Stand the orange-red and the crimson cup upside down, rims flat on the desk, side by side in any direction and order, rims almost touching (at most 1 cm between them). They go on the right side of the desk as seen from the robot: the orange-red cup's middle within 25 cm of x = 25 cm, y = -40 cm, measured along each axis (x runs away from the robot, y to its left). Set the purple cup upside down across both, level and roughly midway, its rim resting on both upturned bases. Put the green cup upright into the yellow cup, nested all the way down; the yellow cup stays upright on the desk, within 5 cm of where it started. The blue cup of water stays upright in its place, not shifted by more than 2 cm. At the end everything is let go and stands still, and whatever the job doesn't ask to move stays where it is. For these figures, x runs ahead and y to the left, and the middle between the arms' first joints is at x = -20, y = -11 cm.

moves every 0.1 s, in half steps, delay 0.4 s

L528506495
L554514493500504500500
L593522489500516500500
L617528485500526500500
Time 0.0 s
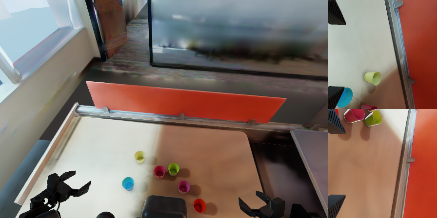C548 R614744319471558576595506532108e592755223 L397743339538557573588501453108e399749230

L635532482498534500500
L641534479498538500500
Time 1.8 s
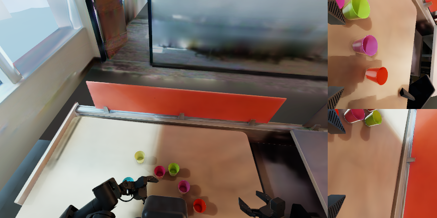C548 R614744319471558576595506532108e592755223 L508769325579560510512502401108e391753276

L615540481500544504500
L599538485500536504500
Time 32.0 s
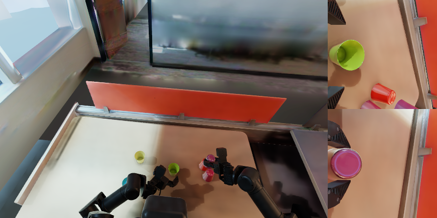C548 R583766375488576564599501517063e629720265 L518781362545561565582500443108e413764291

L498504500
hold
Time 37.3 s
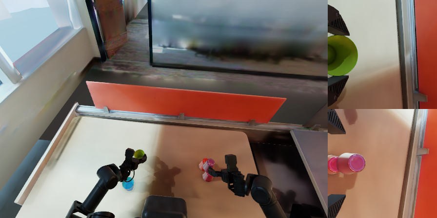C548 R588753360488575565599501516107e630720252 L462786396521562576597500474079e399758281

L491448465
L486442453
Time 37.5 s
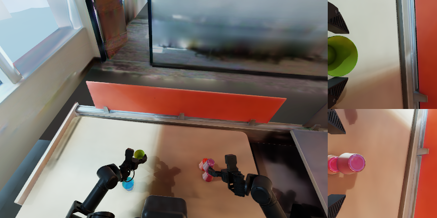C548 R588753360488575565599501516107e630720252 L462787396521562576597500474085e399758281

L485440451502500500511
L484444453502500502511
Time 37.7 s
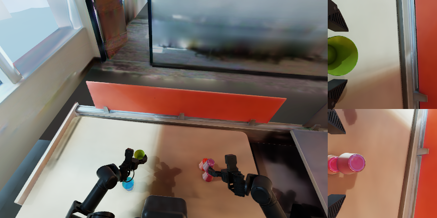C548 R588753360488575565599501516107e630720252 L462785395521562576597499474089e398758280

L486456461502500502516
L489462471502500502511e499502490
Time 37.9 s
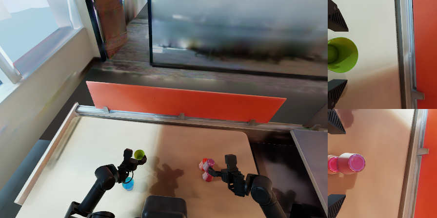C548 R588753360488575565599501516107e630720252 L461779390521562575597499474090e397758279

L494482482500500500507e504504496
L498492496
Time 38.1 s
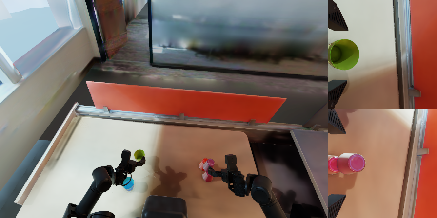C548 R588753360488575565599501516107e630720252 L460774386521562575597499474094e396757277

hold
hold
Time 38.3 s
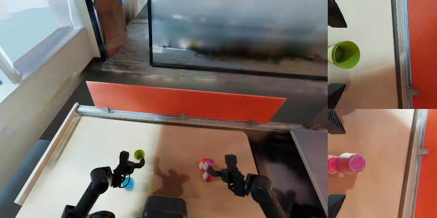C548 R588753360488575565599501516107e630720252 L458769381520562576597500474105e395757275

hold
hold
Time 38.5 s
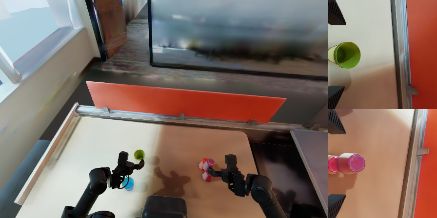C548 R588753360488575565599501516107e630720252 L458768381520562576597500474108e395757275

hold
hold
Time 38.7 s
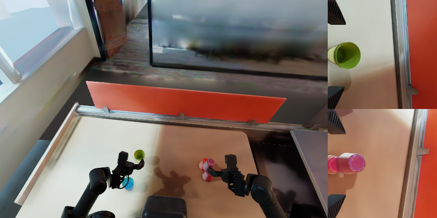C548 R588753360488575565599501516107e630720252 L458768381520562576597500474108e395757275

hold
hold
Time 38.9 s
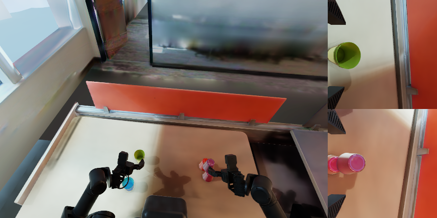C548 R588753360488575565599501516107e630720252 L458768381520562576597500474108e395757275

hold
hold
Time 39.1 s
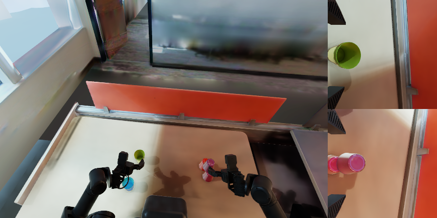C548 R588753360488575565599501516107e630720252 L458768381521562576597500474108e395757275

hold
hold
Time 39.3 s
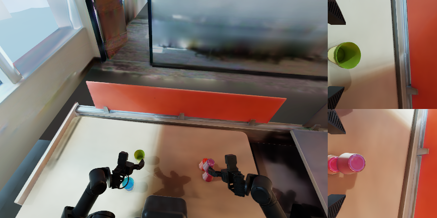C548 R588753360488575565599501516107e630720252 L458768381521562576597500474108e395757275

hold
hold
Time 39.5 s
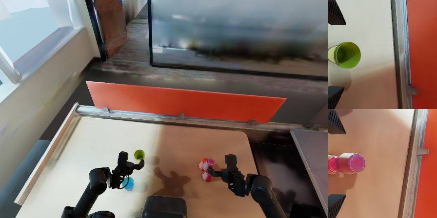C548 R588753360488575565599501516107e630720252 L458768381521562576597500474108e395757275

done
